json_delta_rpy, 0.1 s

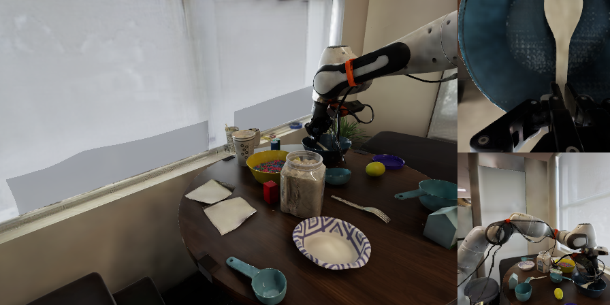R 721 -237 57, 19 -6 -98, 27 96 -1, 10. Camera 299 608 420, 68 -62 -39, -69 -71 -9

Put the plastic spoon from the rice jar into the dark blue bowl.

{"arm": {"position": {"x": 0.3, "y": -0.2, "z": 0.1}, "grip": 0.00}}
